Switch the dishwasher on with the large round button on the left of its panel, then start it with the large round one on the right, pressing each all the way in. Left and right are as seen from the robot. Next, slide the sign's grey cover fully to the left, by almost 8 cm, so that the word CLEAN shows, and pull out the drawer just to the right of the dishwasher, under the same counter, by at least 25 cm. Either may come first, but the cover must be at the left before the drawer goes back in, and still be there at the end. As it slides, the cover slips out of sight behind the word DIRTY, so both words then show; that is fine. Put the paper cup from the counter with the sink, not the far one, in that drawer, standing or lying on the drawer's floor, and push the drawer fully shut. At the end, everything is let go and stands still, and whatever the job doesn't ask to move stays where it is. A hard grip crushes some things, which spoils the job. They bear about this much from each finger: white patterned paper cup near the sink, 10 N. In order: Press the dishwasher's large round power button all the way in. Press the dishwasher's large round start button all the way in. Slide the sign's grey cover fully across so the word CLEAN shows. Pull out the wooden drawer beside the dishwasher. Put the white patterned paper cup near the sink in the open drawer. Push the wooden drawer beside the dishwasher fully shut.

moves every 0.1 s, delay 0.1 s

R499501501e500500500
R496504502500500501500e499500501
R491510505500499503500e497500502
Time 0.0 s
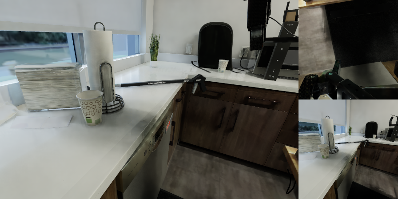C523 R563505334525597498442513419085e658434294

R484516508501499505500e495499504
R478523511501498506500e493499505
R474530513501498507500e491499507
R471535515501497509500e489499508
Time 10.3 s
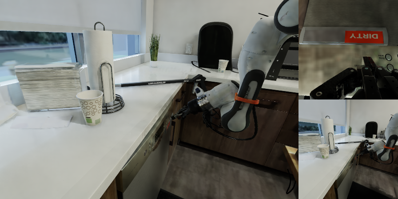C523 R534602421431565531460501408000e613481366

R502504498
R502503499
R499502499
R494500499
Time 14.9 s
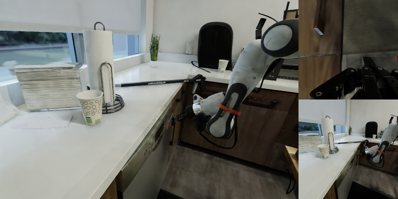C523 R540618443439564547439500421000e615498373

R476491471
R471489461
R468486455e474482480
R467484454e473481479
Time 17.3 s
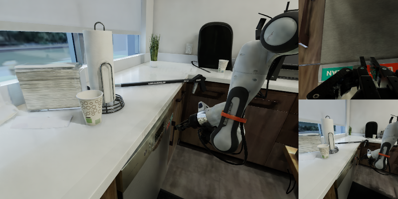C523 R543619424440564549434494426015e610495369

R523485544485519523540
R522487548484519523531
R521490549483519523522
R519491549483519523514
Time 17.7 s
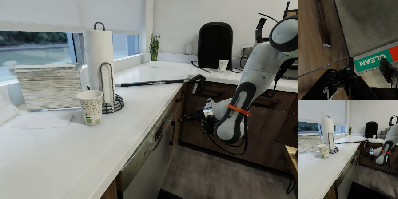C523 R552615438438558552424470442050e627497377

R519492550483519522505
R519492550484519522500e552525511
R519492550484519523500e551527508
R519492550484519523500
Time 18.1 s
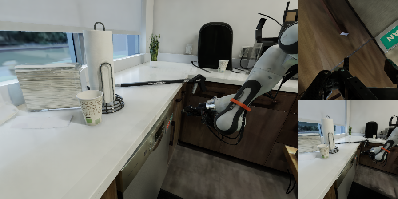C523 R560612455438554556423447465059e642502381

R521493551484519523500
R520494551484519523500
R516494547484519523500
R513495543484519523500
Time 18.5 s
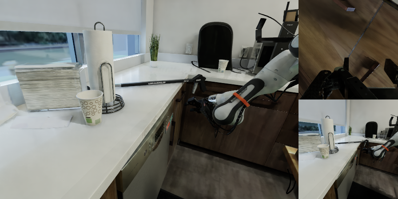C523 R568608471439550561431428491059e655509383

R507497540487516519500
R502498538489513516500
R492500542491510513500
R485500546492508511500
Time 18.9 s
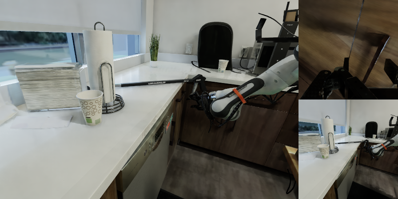C523 R572606484441548565445417510059e660515383

R480501542494507509500
R478502536496505507500
R476503527497504505500
R475503520498502503500
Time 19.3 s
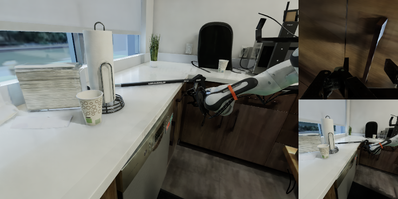C523 R568605496441547566452414518059e657522382

R477502514
R480500509
R486501505
R489501502
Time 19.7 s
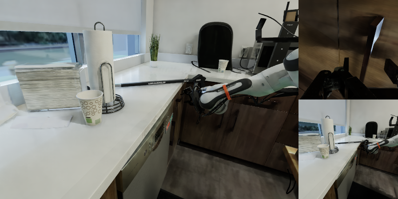C523 R564605500441546567453414519059e653526382

R492502500
R492503499
R492503498
R492502498
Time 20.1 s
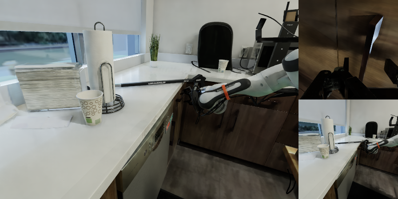C523 R563605501442546567453414519059e652527382

R492502498
R495501499
hold
R502501500
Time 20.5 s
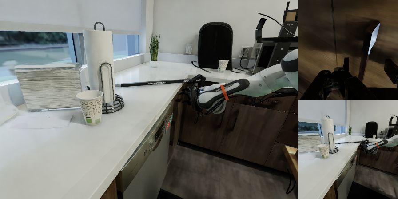C523 R561605500441546566454413520059e650527382

R503502500
R503501500
hold
hold
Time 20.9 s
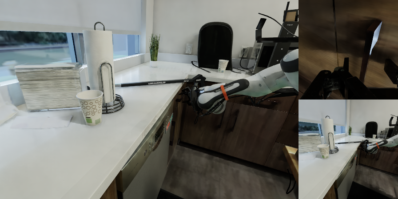C523 R561605500441547566454413520059e650527382

hold
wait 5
R499499499500500500460
R500499499500500500460
R500499499500500500460
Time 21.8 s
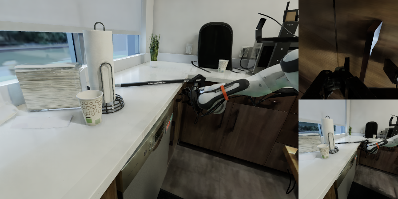C523 R561605500441547566454413520052e650527382

R500499499500500500460
R500499499500500500462
R500499499500500500470
R500499499500500500480
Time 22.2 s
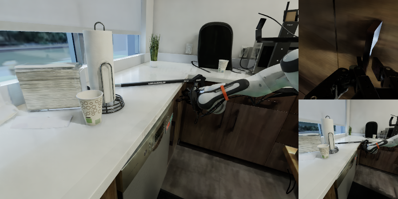C523 R561605500441547566454413520019e650527382

R500500499500500500482
R500500499500500500482
R500500499500500500482
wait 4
R508500496
R516500492
R532500485
R545500479
